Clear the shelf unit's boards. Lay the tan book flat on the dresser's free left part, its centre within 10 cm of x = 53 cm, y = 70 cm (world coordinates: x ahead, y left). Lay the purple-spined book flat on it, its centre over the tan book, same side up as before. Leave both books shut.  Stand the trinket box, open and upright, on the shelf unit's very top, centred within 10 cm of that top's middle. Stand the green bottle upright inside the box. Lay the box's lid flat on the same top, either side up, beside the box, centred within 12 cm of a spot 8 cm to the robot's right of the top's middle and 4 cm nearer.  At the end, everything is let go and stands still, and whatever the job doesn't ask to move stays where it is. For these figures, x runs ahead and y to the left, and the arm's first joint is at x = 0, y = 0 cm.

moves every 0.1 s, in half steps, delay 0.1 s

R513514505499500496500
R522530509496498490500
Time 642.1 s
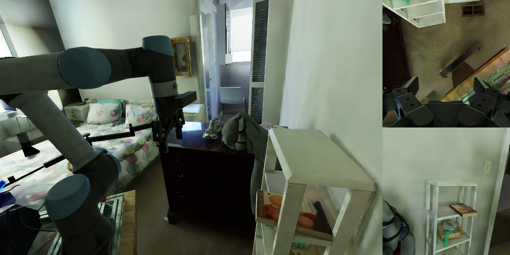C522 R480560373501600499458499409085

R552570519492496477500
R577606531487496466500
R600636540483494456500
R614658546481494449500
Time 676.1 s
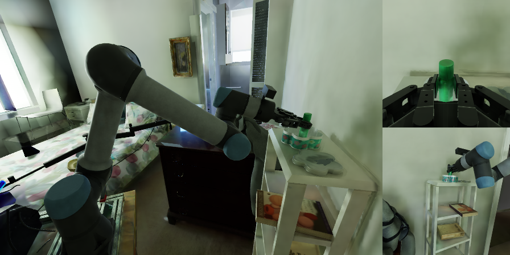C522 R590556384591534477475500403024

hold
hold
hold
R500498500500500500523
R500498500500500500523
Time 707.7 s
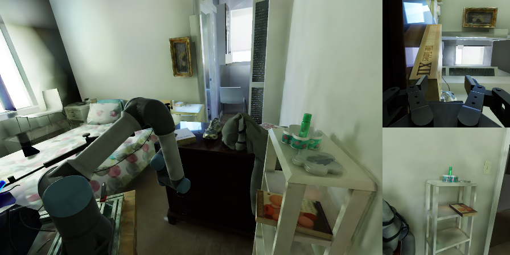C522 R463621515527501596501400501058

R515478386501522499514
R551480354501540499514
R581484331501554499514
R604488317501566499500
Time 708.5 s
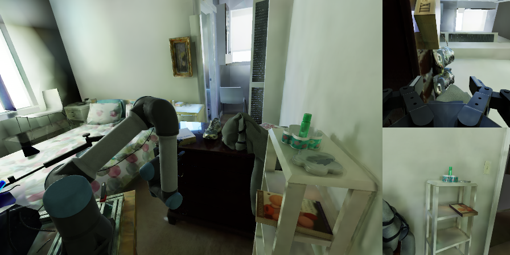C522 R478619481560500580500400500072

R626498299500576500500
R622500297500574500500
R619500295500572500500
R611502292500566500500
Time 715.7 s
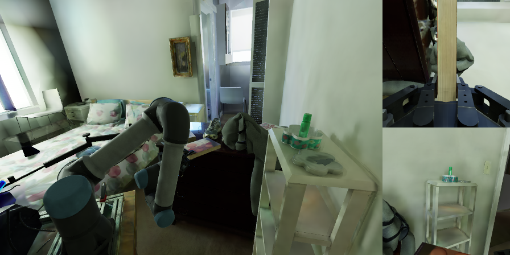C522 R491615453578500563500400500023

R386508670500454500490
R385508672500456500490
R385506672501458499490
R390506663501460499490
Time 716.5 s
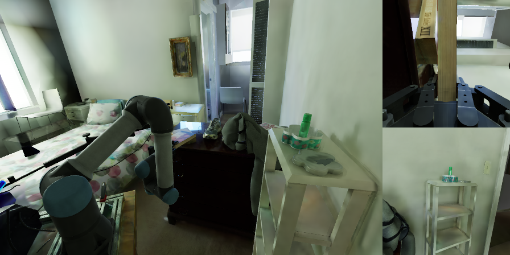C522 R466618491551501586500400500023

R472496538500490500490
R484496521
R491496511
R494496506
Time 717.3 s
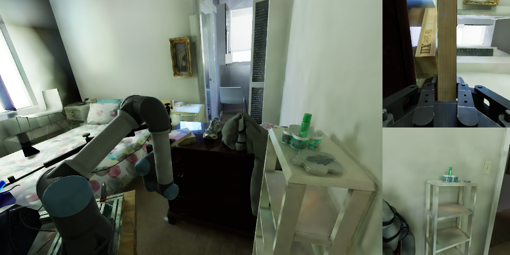C522 R461618498546501589501400501023

hold
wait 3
R510502516
R519502534
R530502560
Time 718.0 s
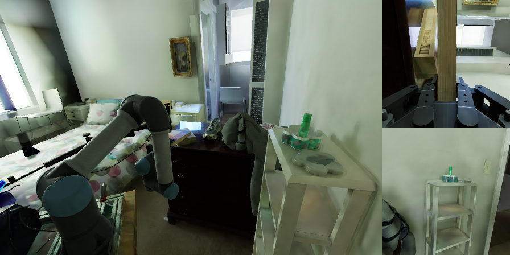C522 R461618498546501589500400500023

R541502580
R541506583
R541512580
R528522559
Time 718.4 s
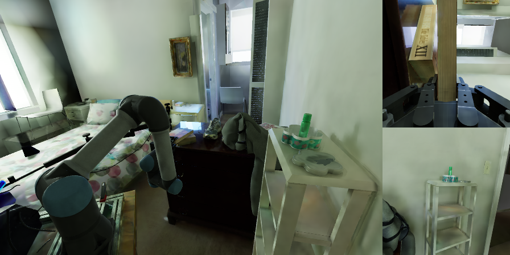C522 R466618508546500589500400500023

R519532537
R511530520
R504524510
R501518504
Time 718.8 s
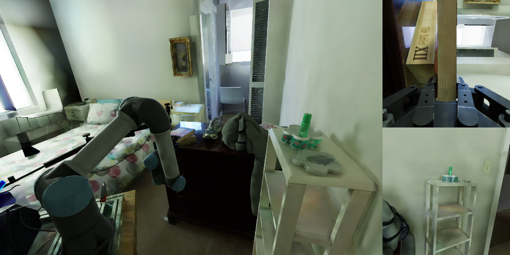C522 R468620512546500589500400500023

R501512501
R500510500
R500508500
R500506500
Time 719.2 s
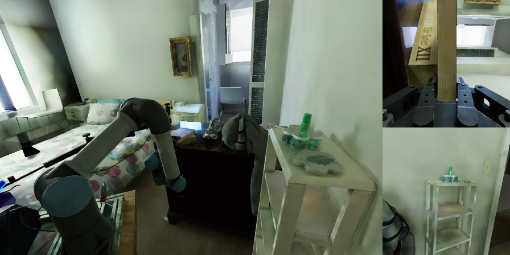C522 R468621513546500589500400500023

R500504500
hold
hold
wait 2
R500500500500500500522
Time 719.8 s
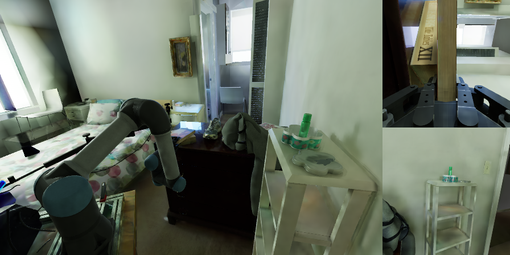C522 R468622513546501589500400500022

R500500500500500500522
R500500500500500500522
R500500500500500500522
R500500500500500500516
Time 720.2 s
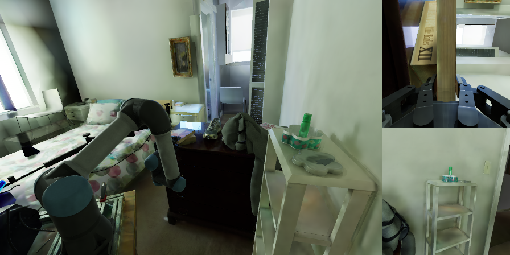C522 R468622513546501589500400501036

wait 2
R492500483
R482500467
R470498437
R458498413
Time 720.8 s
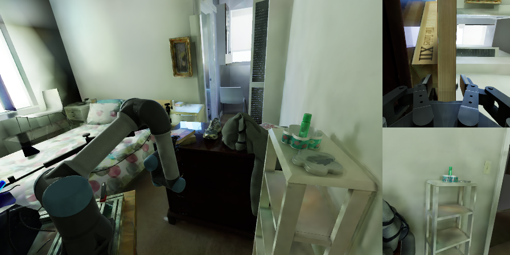C522 R467622510546501589500400501044

R475490393
R498482383
R518478394
R529476409
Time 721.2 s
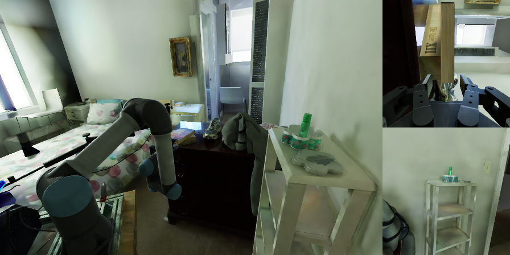C522 R464622500546501589501400501044

R525480437
R518484461
R510488479
R506492489
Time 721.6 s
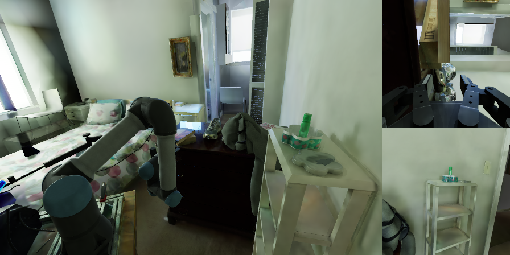C522 R467620491546501589501400501044

R502494496
hold
hold
R498500504
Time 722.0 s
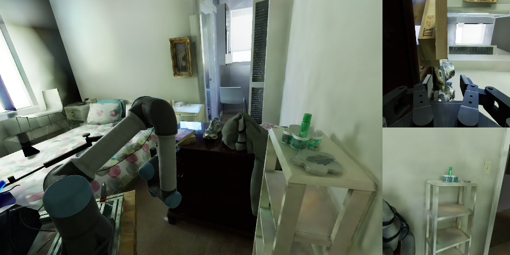C522 R468619490546501589500400500044

R498502504
R498502504
hold
hold
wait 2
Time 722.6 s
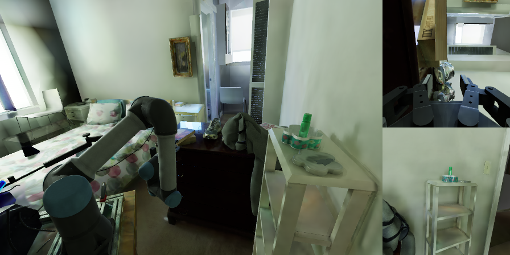C522 R468619490546500589500400500044

hold
hold
hold
hold
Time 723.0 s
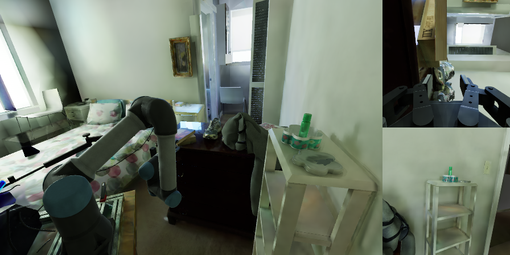C522 R468619490546500589500400500044

hold
hold
hold
hold
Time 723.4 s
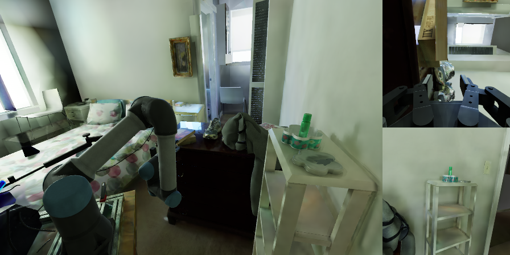C522 R468619490546501589500400500044

hold
hold
hold
hold
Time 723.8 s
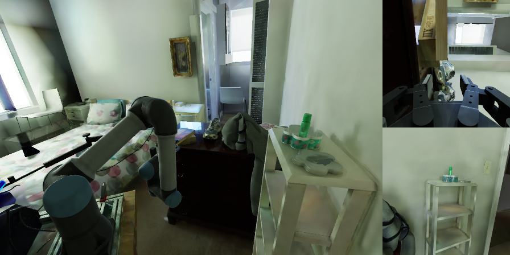C522 R468619490546501589500400500044

done
